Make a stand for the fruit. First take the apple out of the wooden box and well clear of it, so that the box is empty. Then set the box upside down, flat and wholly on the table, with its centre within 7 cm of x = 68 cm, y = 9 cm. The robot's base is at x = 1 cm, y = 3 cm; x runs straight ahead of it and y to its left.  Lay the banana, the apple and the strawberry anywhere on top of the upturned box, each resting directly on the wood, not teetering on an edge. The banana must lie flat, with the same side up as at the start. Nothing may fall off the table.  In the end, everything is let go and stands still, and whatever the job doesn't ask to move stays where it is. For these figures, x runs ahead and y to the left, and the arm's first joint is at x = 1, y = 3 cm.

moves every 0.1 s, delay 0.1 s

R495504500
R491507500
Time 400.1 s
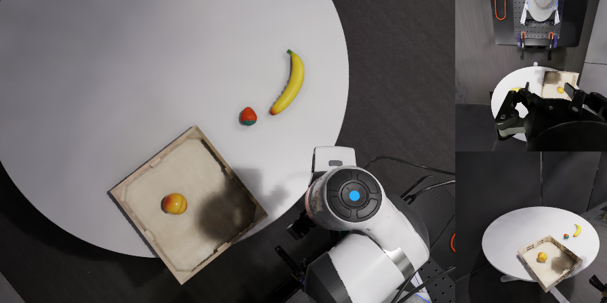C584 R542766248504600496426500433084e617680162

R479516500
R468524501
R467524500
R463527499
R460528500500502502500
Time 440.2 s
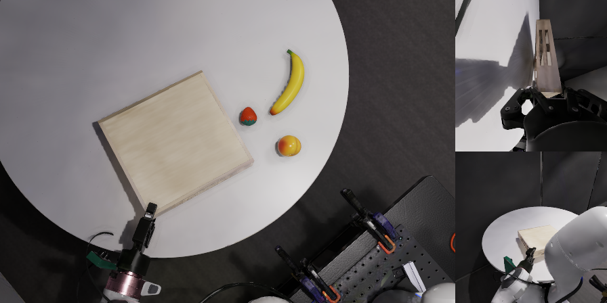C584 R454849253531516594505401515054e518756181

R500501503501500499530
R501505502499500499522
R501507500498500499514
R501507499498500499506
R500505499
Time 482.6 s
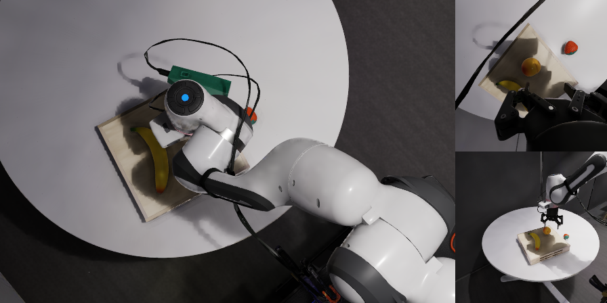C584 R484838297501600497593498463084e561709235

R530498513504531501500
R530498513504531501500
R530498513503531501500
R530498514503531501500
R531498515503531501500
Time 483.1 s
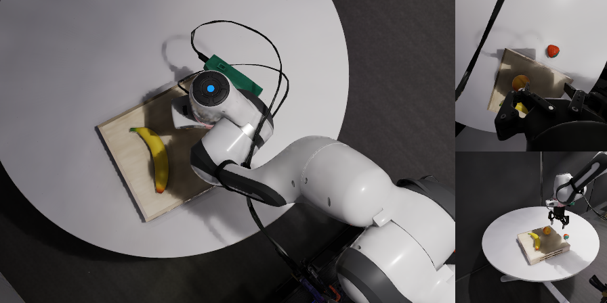C584 R495838301501600497574497433084e564705234

R532499515504531500500
R532501515504531500500
R533504515504531500500
R531509515504530501500
R528512514504527501500
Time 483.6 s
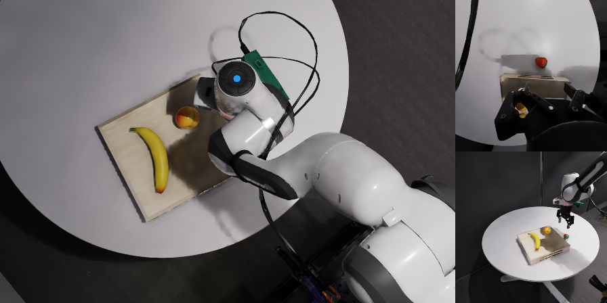C584 R507839305501600497546497411084e567703234

R522513512504522501500
R514514509503518501500
R507515507503515501500
R503516507503512501500
R501516507504510500500
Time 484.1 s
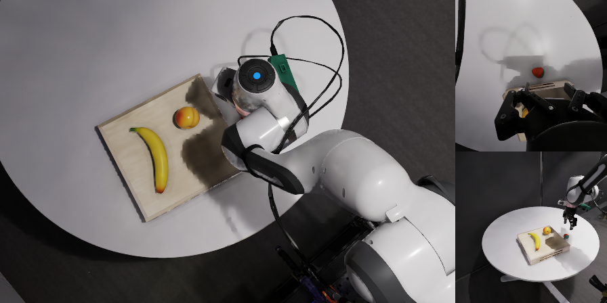C584 R514843307500600497527497404084e568703234

R501516508504509500500
R499515508504507500500
R498515508504505500500
R497515507504504500500
R497512507504503500500
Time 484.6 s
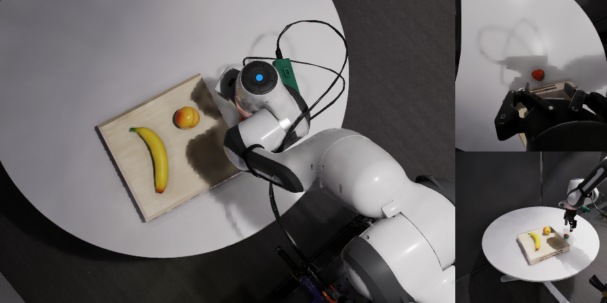C584 R515847307500600497522497403084e567705236

R497510508504503500500
R497507508504503500500
R496505509504503500500
R496505509504502500500
R496505509504502500500
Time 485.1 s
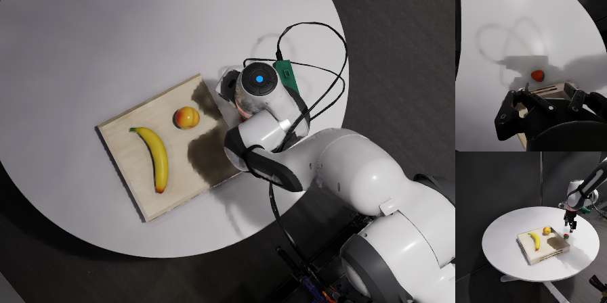C584 R515848307500600497521497402084e567706236

R497505507503502500500
R498504505
R499502504
R499500503
R500499503
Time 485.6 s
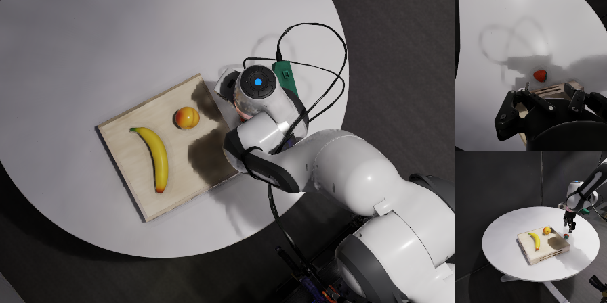C584 R514850308500600500519500402084e565707236

hold
hold
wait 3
R501507499500501500500
R501514500500502500500
R501525500500505500500
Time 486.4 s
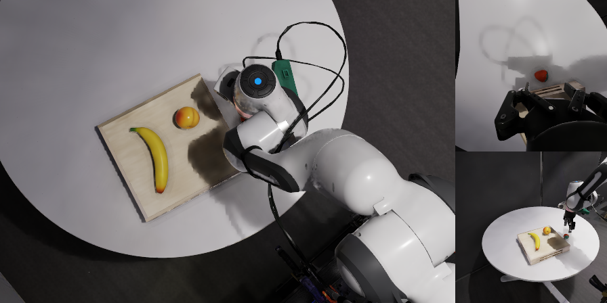C584 R514850309500600500519500402084e565708237

R500532502500507500500
R499534503501508500500
R498528504501507500500
R497523503501505501500
R496517503501503501500
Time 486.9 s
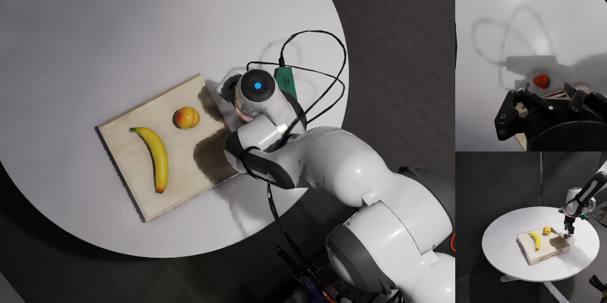C584 R515861308501600499511499401084e563714240

R497514503
R497512503
R497511503
R497509502
R498509502
